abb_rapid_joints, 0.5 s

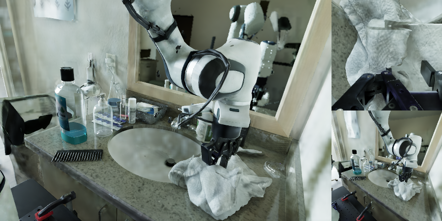R joints -22 7 -11 -132 -2 139 83, 439 -281 73, -1 -2 -100, 90 -43 0, 48. Camera -37 -360 427, 80 45 -39, 52 -85 10
MoveAbsJ [-21.5,6.5,-10.6,-132.3,-1.6,139.0,83.1], vmax, fine, tool0;
g_MoveTo 48.4;

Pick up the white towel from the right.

MoveAbsJ [-21.9,7.8,-10.1,-133.2,1.1,141.0,81.6], vmax, fine, tool0;
g_MoveTo 8.6;
